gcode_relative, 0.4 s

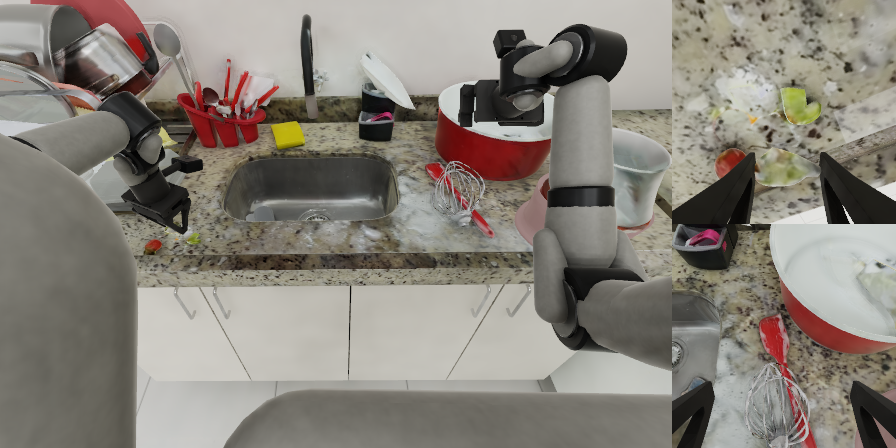R 643 -200 225, 72 1 -69, 1 -100 0, 86. L 517 400 60, 6 -2 -100, -41 -91 0, 40. Base. Camera 65 59 532, 70 3 -72, 2 -100 -2

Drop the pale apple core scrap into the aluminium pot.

T2 G91 G1 X-3.5 Y2.1 Z-0.2 A0.0 B0.4 C0.3 S33.6
